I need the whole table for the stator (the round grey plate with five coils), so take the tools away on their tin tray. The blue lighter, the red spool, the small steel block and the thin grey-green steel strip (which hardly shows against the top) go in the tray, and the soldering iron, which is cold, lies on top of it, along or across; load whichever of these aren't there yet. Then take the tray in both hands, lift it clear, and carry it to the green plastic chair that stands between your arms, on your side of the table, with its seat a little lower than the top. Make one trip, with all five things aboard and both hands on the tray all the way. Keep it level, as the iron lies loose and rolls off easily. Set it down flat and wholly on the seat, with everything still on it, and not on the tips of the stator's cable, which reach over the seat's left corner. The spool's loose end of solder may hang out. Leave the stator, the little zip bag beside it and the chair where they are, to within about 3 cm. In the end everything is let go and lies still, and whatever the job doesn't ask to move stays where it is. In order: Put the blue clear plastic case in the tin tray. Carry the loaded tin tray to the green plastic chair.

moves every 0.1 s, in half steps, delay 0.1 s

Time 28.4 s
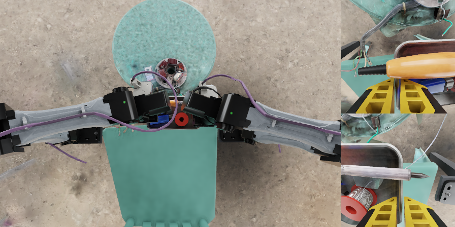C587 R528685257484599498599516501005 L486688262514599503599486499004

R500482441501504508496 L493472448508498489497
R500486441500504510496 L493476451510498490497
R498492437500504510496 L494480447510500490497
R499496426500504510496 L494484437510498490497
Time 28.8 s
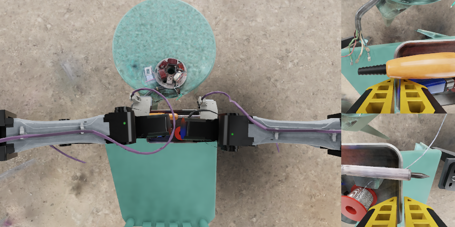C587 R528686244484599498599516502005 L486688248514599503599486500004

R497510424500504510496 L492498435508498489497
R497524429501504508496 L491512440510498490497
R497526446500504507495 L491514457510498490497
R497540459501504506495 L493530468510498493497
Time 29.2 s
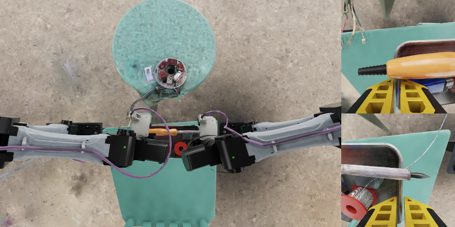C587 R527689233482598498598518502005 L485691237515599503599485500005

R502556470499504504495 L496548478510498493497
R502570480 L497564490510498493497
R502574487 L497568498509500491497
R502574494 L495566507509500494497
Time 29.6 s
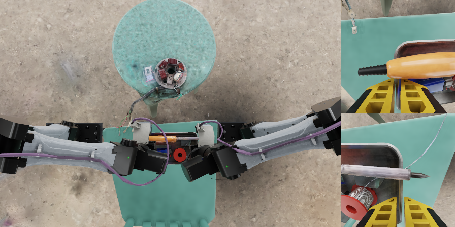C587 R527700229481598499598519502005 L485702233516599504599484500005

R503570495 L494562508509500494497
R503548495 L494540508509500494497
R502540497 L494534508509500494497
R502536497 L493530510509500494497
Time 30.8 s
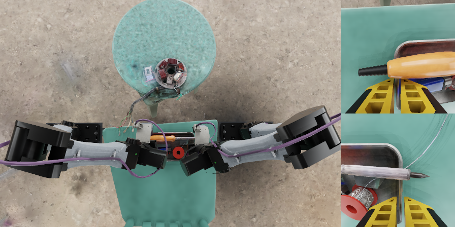C587 R527719229481598499598519502005 L485720233517599503599483500005

R504516498 L492510511508500496497
R504510498 L490504510508500496497
R506506499 L490502510510500497496
R506504499 L489502509510500497496
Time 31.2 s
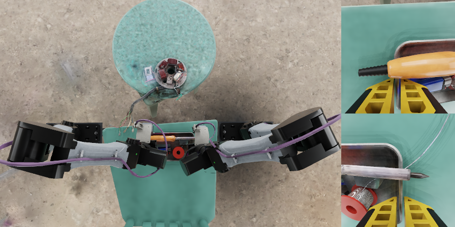C587 R527720229480598499598520502005 L485721233517598504599483500005

R507504500 L487502511510500497496
R508504499 L489502512510500497496
R507504500 L489502512510500497496
R507504500 L487502511510500497496
R507504500 L487502511510500497496
R504502501 L494500505506500499496
R500500500 L497498500500500500496
R500500500500500500520 L497498500503500500521
R500500500500500500520 L497498498501500498521
R498500499499500502515 L498498499501502498515
R497498498 L501494498
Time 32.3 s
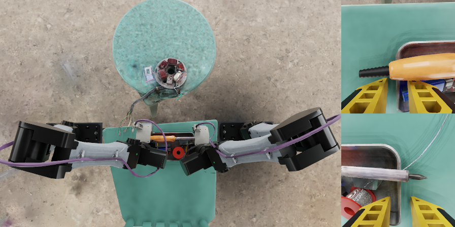C587 R527721229481598499598519502024 L485722233516599504599484502024

R495496497 L500494497502506497500
R493494495 L500494497502506497500
R495480497 L500478497
R495464497 L500462500
R493430495 L500428500
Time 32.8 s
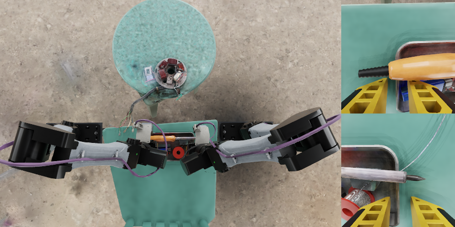C587 R527720229480598499598520502024 L485721233517599504599483502024

R497404498 L500398500
R498380499 L500374500
R509374504503500492500 L492366501
R523414509505500489500 L478408507504504508500
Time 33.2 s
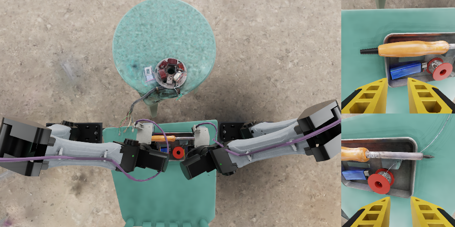C587 R523703227474596496597526501024 L489705232523597502597477502024

R530456514508500486500 L470450508506504512500
R534488514506500485500 L465484507505504513500
R522490511505500489500 L473490508505504511500
R511488505 L485488504504504505500
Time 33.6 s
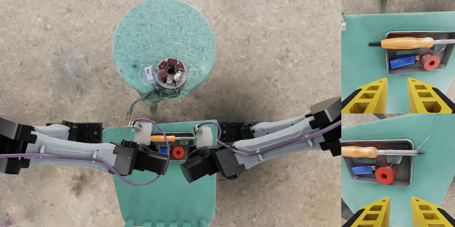C587 R526700229479598498598521501024 L487700233519598503598481502024

R506486502 L488486504
R502486501 L493486503
R498490499 L500486500
R500494500 L503488500
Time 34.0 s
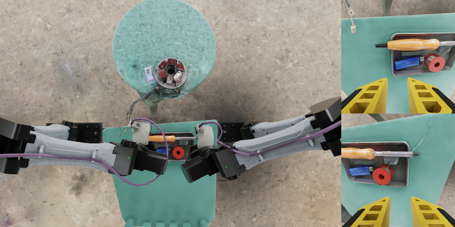C587 R526698229481598499598519501024 L485700234516599504599483501024

R500496500 L504492498
R498496499
R497496498
R497498498
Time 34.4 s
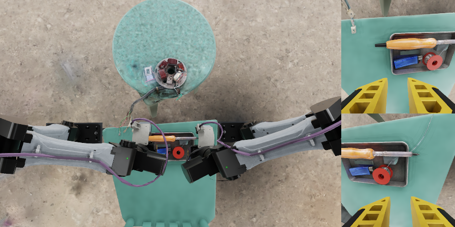C587 R527698229481598499598519501024 L485699233517598504598483500024

hold
hold
hold
hold
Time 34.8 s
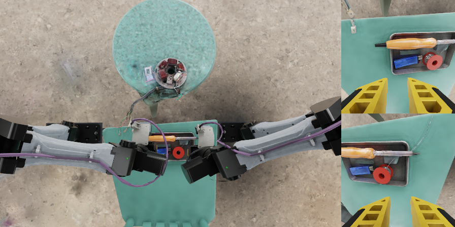C587 R527698229481598499598519501024 L485699233517598504598483500024

hold
hold
hold
hold
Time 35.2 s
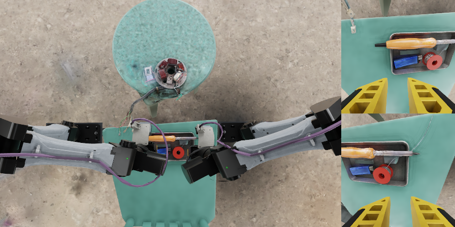C587 R527698229481598499598519501024 L485699233517598504598483500024

hold
hold
hold
hold
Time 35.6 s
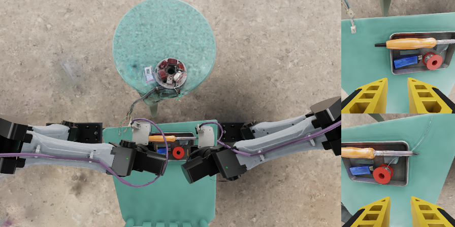C587 R527698229481598499598519501024 L485699233517598504598483500024

done
